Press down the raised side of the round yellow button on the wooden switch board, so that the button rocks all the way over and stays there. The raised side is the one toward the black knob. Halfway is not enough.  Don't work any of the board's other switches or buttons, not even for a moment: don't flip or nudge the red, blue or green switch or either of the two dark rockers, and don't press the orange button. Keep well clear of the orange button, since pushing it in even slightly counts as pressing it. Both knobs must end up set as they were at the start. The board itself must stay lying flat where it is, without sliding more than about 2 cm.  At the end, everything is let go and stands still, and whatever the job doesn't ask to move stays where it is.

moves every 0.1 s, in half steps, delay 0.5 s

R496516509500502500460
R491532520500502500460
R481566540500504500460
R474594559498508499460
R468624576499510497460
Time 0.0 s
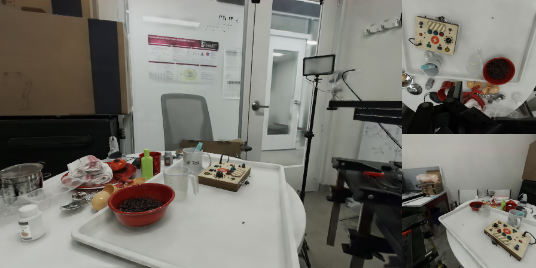C510 R533441373487599507473503404087e653372323

R463644587500510496460
R459654591500508496460
R458658593500508496462
R458656593500508496470
R459656591500506496480
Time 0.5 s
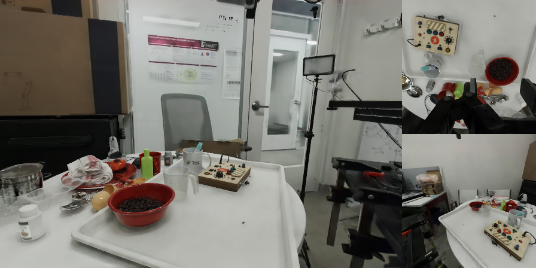C510 R530450377487599506470502405052e648371325

R459654587500506496489
R455650585499506497500
R452650583499506497500
R452652583498506499500
R451654581498506499500
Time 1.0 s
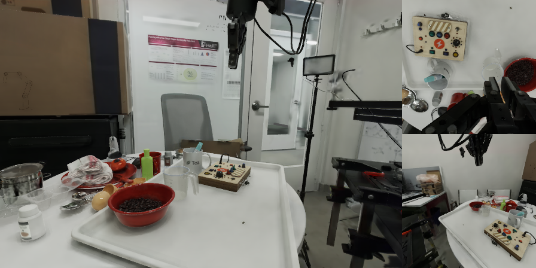C510 R524478392489599506463501407007e628370335

R453656580498506499500
R455656576
R455656572498504499500
R457648562500504500500
R458640555
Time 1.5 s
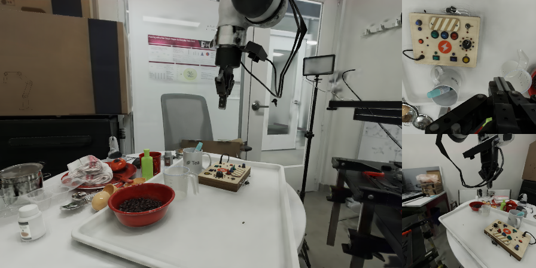C510 R519507405492599506459502409000e606376347

R462622544499502502500
R467606537
R470582530
R475564526
R478542518
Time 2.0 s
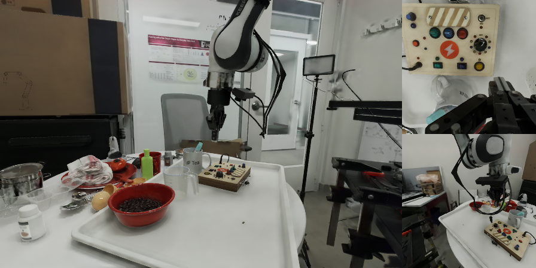C510 R515535416494600506455502411000e586391359

R482528514
R484514510
R487506509
R488502507
R489500508
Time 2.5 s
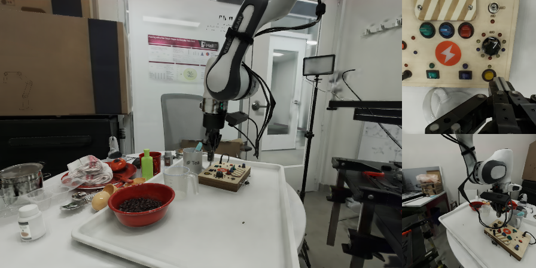C510 R512553420494600506454503411000e577404366

R492500507
R496502505
hold
hold
hold
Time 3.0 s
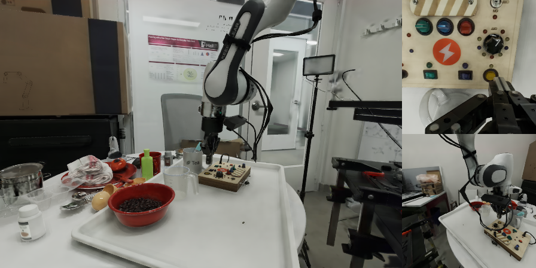C510 R511555421494600506454502411000e575407368

hold
hold
hold
R502504501
R502510501
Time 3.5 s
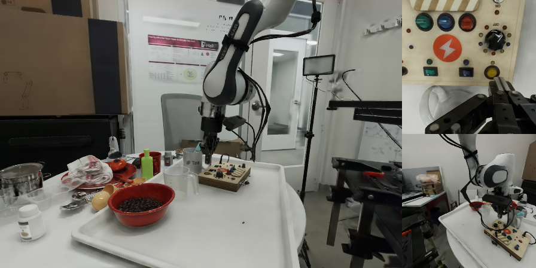C510 R510555422493600505454501411000e575408369

R502514501
R502518501
R502520501
R501518503
R501518503
R501518503
R501516503
R499516502
R499518502
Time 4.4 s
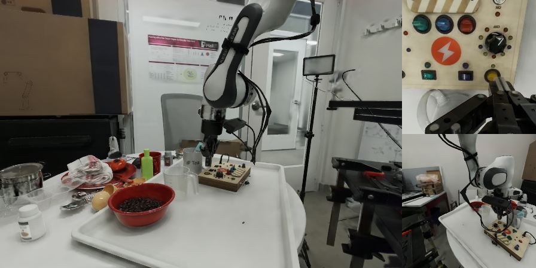C510 R510558422493600505454501411000e575409369

R499516502
R499516502
R499516502
R497516501
R497516501
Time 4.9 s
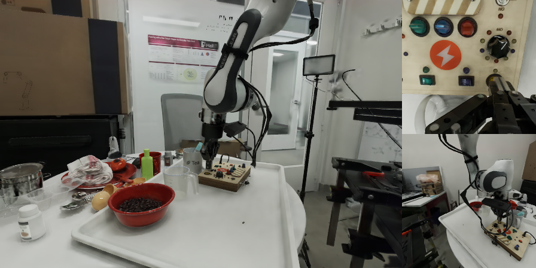C510 R511561422493600505454502411000e574411370

R496514503
R496516503
R499518502
R499520502
R500500500
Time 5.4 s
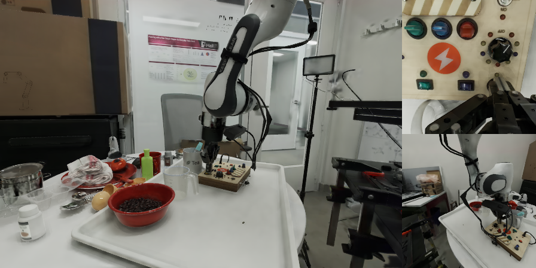C510 R511564422493600505454502411000e573413371

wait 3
R500482500
R500464500
R503430499
R506400496
R516384490499500497540
R528378482498500495540
R537396478498500495540
R542416478499500493540
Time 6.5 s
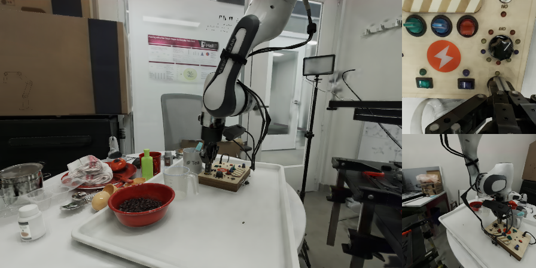C510 R510563423492600506454502411000e573412370

R540448477499500493540
R536470480499498493540
R533484482499498493540
R530488483499498493540
R527488486499500493533
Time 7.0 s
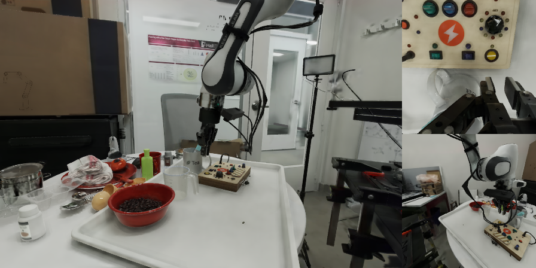C510 R507546424490599506454501411025e578403367

R524486487499500493524
R520486490500500496516
R515488492500500496507
R509492495
R504498497
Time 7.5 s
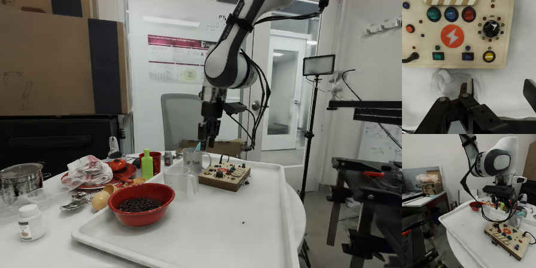C510 R509543423490599506454500411067e581399366

hold
R497504501
R496504503
R496504503
R496504503
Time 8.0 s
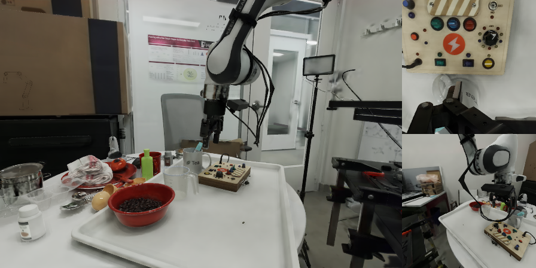C510 R512541421493600505455501411087e582397364

R496504503
R496504503
R496504503
R496504503
R496504503
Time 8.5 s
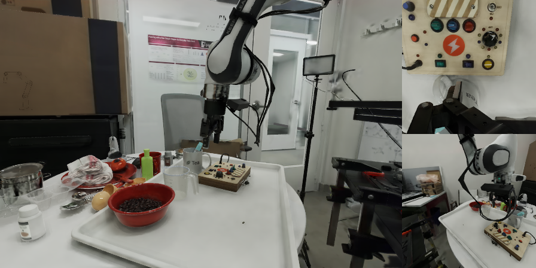C510 R512541421493600505454501411087e582397364

R496504503
R496504503
R496502503
R496502505
R496500505
R496500503
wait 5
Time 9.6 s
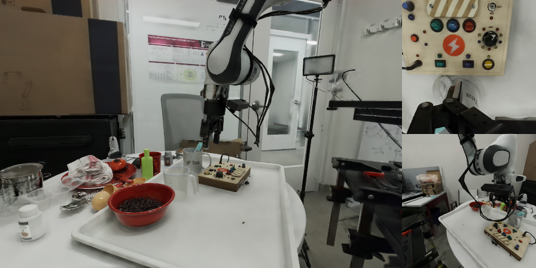C510 R512541421493600505454501411087e582397364

hold
hold
hold
hold
hold
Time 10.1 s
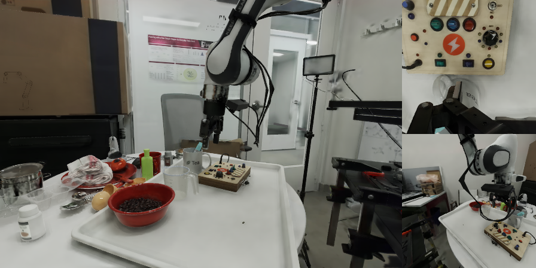C510 R512541421493600505454501411087e582397364

hold
hold
hold
hold
hold
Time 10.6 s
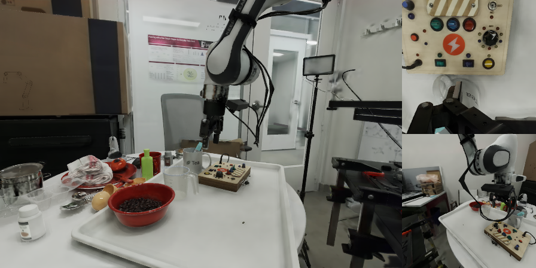C510 R512541421493600505454501411087e582397364

done
